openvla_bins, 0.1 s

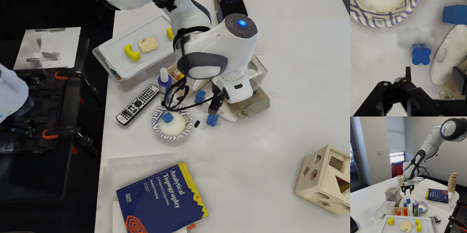R 141 -37 760, 2 43 90, 44 -81 38, 60. Camera 783, -1 -44 -90

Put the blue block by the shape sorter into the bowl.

128 129 130 128 128 128 173
